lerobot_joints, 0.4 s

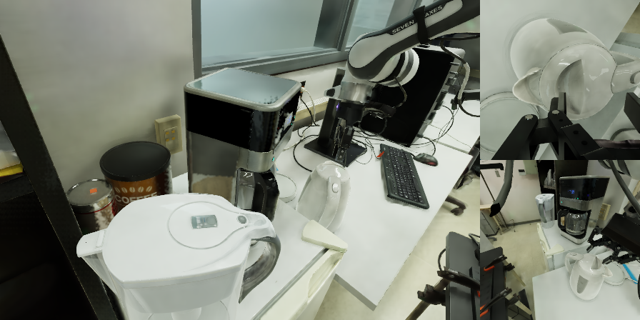R joints -35 28 11 -104 9 118 -50, 553 -198 254, -12 31 -94, -35 88 34, 61. Camera 430 525 650, 46 -70 -55, -80 -59 7
{"j1.pos": -34.8, "j2.pos": 28.3, "j3.pos": 11.0, "j4.pos": -103.9, "j5.pos": 9.2, "j6.pos": 118.3, "j7.pos": -49.8, "grip.pos": 70}

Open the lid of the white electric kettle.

{"j1.pos": -35.1, "j2.pos": 30.3, "j3.pos": 11.0, "j4.pos": -100.7, "j5.pos": 8.5, "j6.pos": 116.0, "j7.pos": -50.8, "grip.pos": 70}
